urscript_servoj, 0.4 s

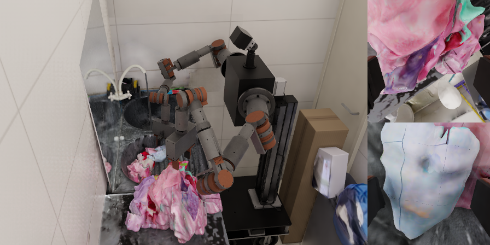R joints -20 93 19 -64 62 85 26, 415 32 -57, 9 18 -98, 74 -67 -6, 72. L joints -155 -29 116 -120 -102 130 -28, 360 524 249, 0 -1 -100, -65 -76 0, 72. Camera 454 1498 1103, -9 -82 -56, -99 10 0
servoj([-0.3428, 1.6194, 0.3366, -1.1194, 1.0823, 1.4851, 0.4614]) # right
rq_move(0) # right
servoj([-2.7007, -0.5006, 2.0179, -2.0940, -1.7853, 2.2624, -0.4881]) # left
rq_move(1) # left

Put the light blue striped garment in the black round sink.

servoj([-0.3633, 1.6315, 0.3342, -1.0832, 1.0735, 1.4611, 0.4410]) # right
rq_move(147) # right
servoj([-2.6902, -0.4956, 2.0131, -2.0971, -1.7823, 2.2584, -0.4826]) # left
